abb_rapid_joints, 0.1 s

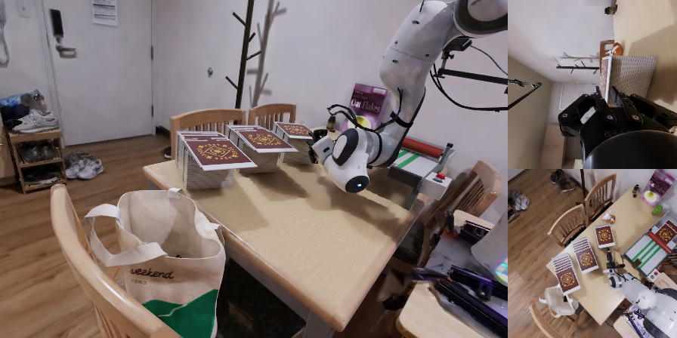R joints 12 39 -3 -130 -136 98 84, 645 -86 137, 83 -56 4, 2 -3 -100, 31. Camera 152 821 439, 58 -70 -42, -71 -68 15
MoveAbsJ [11.9,38.6,-3.4,-129.7,-135.9,98.1,83.8], vmax, fine, tool0;
g_MoveTo 31.2;

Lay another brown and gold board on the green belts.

MoveAbsJ [11.0,39.1,-3.5,-128.9,-137.0,100.4,84.7], vmax, fine, tool0;
g_MoveTo 30.5;
